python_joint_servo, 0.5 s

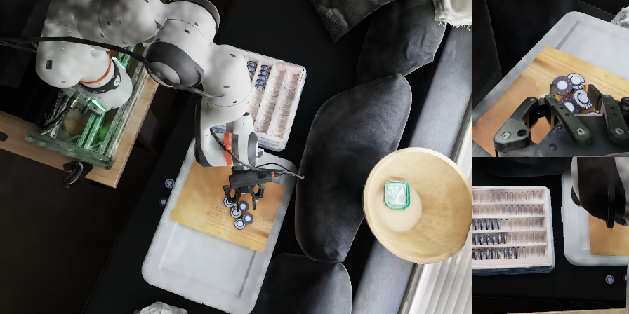R joints 12 56 -21 -113 -107 151 -15, 544 -197 -125, 32 -69 -65, -86 -50 9, 53. Camera 553 -318 1200, -7 20 -98, 94 34 0
arm.servo_j([0.208, 0.981, -0.364, -1.967, -1.876, 2.628, -0.266])
arm.gripper.move(0.053)

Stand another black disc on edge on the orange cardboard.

arm.servo_j([0.202, 0.987, -0.365, -1.953, -1.902, 2.645, -0.256])
